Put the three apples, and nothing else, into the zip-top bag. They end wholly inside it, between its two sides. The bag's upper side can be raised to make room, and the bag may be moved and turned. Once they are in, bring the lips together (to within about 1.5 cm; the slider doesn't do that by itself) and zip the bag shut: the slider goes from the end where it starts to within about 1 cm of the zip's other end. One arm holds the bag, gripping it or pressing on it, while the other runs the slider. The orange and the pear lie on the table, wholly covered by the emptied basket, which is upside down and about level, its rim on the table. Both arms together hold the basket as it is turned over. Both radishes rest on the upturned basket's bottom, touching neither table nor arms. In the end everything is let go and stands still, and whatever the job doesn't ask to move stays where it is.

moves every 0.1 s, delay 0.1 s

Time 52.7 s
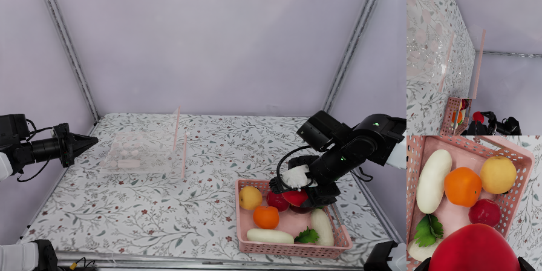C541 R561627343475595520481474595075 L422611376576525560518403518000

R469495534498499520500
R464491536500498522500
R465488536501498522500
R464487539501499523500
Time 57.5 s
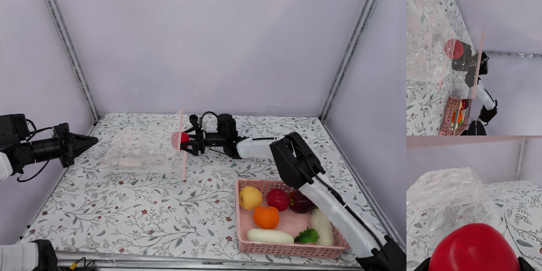C541 R476649418401510511511505599075 L422611376576525560518403518000

R499488505504502503500
R499488505504502503500
R499489504504502502500
R499492503503502502500
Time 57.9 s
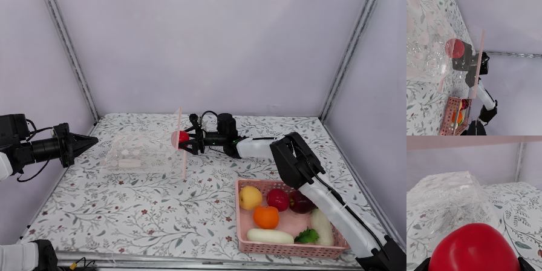C541 R476647419401508512512503599075 L422611376576525560518403518000

R500496502
R499496500
R499498500
hold
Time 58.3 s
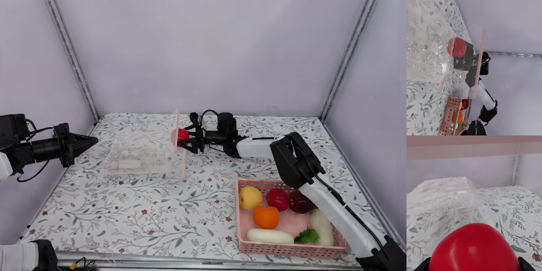C541 R476646419401507513514502599075 L422611376576525560518403518000

hold
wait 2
R500500500500500500514
R500500500500500500511
R500500500500500500508
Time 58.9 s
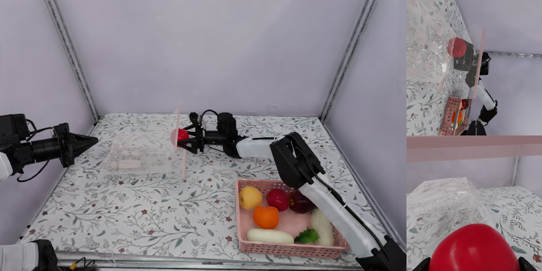C541 R476646419401507513514502599087 L422611376576525560518403518000

hold
hold
hold
R515496499500500499500
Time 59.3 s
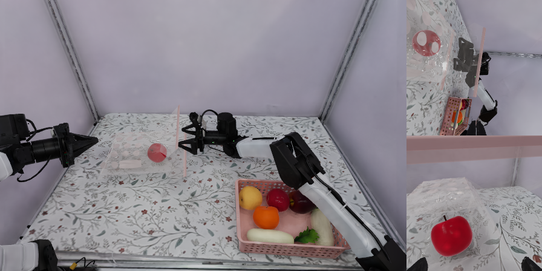C541 R476646419401507513514502599086 L422611376576525560518403518000

R529491498
R530491497
R536474498502499499500
R542456502506499501500
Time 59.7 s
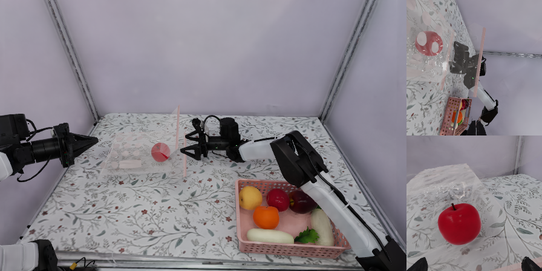C541 R483651417402512514514508599086 L422611376576525560518403518000

R536456500507499501500
R537454497508501499500
R537458493508502496500
R538460486508506489500
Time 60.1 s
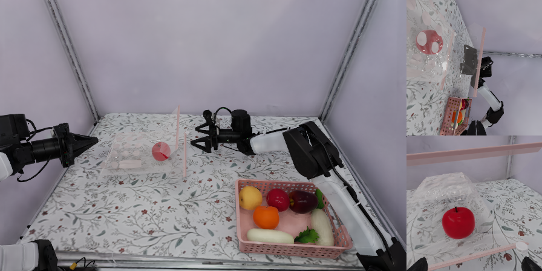C541 R492643418402512516517504598086 L422611376576525560518403518000

R538456485509510485500
R540456483510513481500
R542461481510514479500
R545477477508513477500
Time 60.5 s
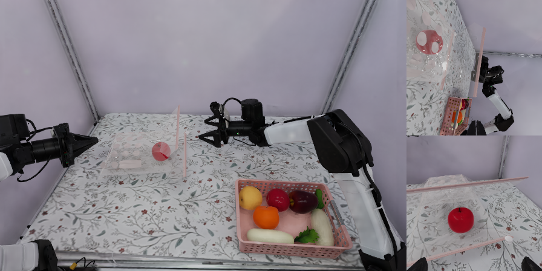C541 R501627412406522526525492596086 L422611376576525560518403518000

R547493475506512475500
R540506478503509478500
R540511476501508478500
R542512473501507478500
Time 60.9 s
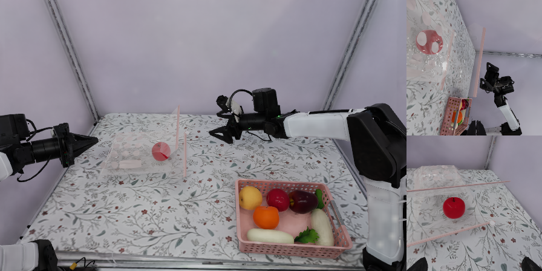C541 R512622406416537539533479592086 L422611376576525560518403518000

R541511471501506479500
R543506468502505480500
R543505467503504479500
R542510466502503480500
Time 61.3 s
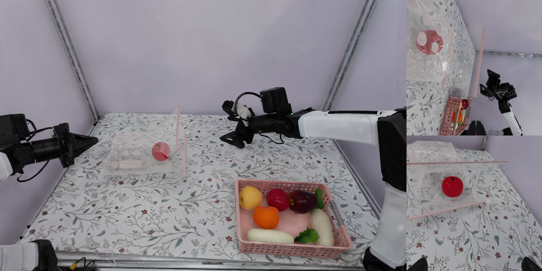C541 R522621398425549545534470589086 L422611376576525560518403518000

R543513464501503479500
R544516463500502479500
R545518461500502478500
R546519460499501478500
